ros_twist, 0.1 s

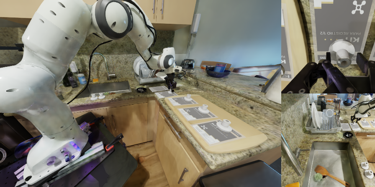R 739 -180 208, 17 -13 -98, 57 82 0, 51. Camera 41 -440 534, 66 60 -46, 66 -75 -2

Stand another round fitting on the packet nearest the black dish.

twist: {linear: {x: -0.006, y: 0.008, z: 0.105}, angular: {x: 0.00, y: 0.00, z: 0.00}}
gripper: {position: 0.052}
